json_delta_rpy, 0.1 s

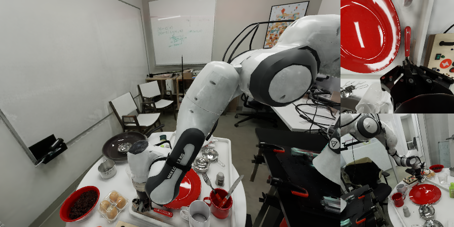R 667 159 35, 3 1 -100, 2 100 1, 9. Camera 424 463 669, 29 -85 -44, -95 -29 -8

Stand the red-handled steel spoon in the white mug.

{"arm": {"position": {"x": -1.6, "y": 1.2, "z": 13.7}, "rotation": {"roll": 1.3, "pitch": -0.4, "yaw": 3.0}, "grip": 0.00}}
